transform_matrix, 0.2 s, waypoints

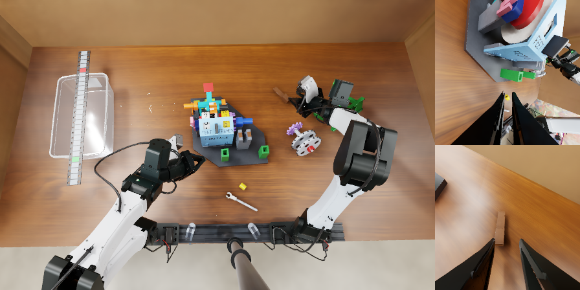R 490 -279 49, 64 48 -60, 64 -77 7, 40. L 226 77 114, 39 -67 -63, 18 -61 77, 14. Camera 29 18 894, 30 0 -95, -1 -100 -1
right matrix: 0.422 0.640 0.642 0.490 0.425 -0.765 0.483 -0.279 0.801 0.069 -0.595 0.049; gripper: 0.040
left matrix: 0.904 0.182 0.386 0.226 0.411 -0.614 -0.673 0.077 0.115 0.768 -0.630 0.114; gripper: 0.014

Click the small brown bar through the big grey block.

right matrix: 0.453 0.634 0.627 0.485 0.384 -0.773 0.505 -0.266 0.804 0.012 -0.594 0.031
left matrix: 0.904 0.183 0.386 0.226 0.412 -0.615 -0.672 0.077 0.114 0.767 -0.631 0.114
